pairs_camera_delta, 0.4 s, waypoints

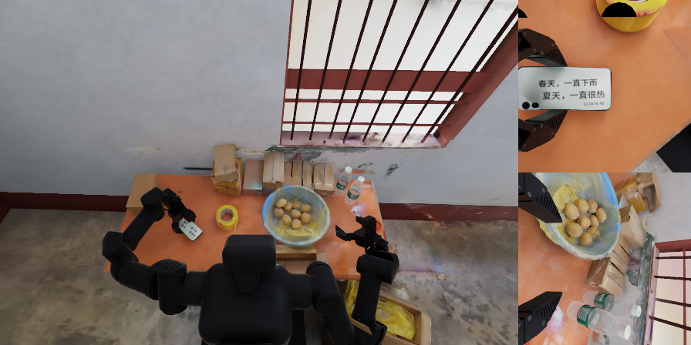R 404 234 1313, -34 -28 90, 92 -32 24, 108. L -380 284 1456, 9 62 78, -64 63 -43, 73. Camera 1388, -1 -57 -82

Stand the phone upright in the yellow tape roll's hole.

L: position x=+10 y=+15 z=-21 rotation rx=-0.1 ry=-10.3 rz=-14.6 grip=-41
